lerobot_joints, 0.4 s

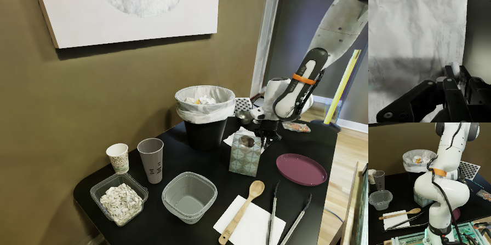R joints -36 36 8 -133 -26 168 -95, 450 -204 17, 1 0 -100, -100 1 -1, 9. Camera 207 601 566, 62 -62 -47, -72 -70 -3
{"j1.pos": -36.4, "j2.pos": 35.9, "j3.pos": 7.9, "j4.pos": -132.7, "j5.pos": -25.8, "j6.pos": 168.1, "j7.pos": -95.3, "grip.pos": 10}

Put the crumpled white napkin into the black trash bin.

{"j1.pos": -40.6, "j2.pos": 29.0, "j3.pos": 13.1, "j4.pos": -134.8, "j5.pos": -23.2, "j6.pos": 162.1, "j7.pos": -97.4, "grip.pos": 0}
